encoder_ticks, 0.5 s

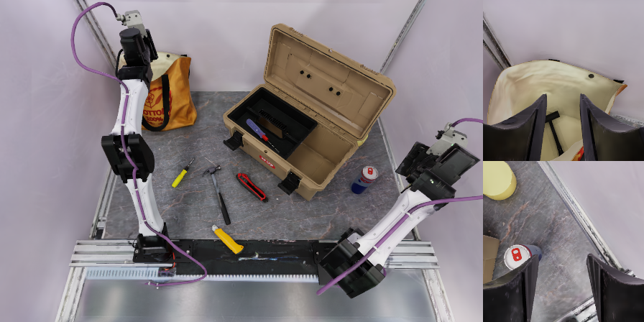R joints -51 52 60 -46 -14 -11, 199 -476 250, 69 -42 -59, -52 -86 -1, 56. L joints 5 124 128 -13 -11 -1, 638 385 337, 95 27 -17, 27 -96 -1, 33. Camera -166 9 954, 49 3 -87, 1 -100 -3
1473,2638,2729,1524,1883,1927,56,2100,3463,3501,1897,1926,2031,33

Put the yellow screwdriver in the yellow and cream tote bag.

1473,2638,2729,1524,1883,1927,57,2058,3371,3447,1652,1932,2096,38
